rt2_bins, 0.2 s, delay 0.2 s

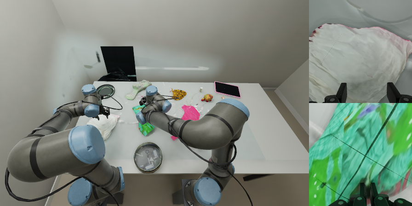R 513 -31 66, -1 0 -100, 77 -63 0, 9. L 478 344 107, 0 0 -100, 25 -97 0, 60. Camera -55 -34 976, 62 -2 -79, 0 -100 2

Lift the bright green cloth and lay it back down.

0 128 127 137 128 128 128 255 128 128 128 128 128 128 81
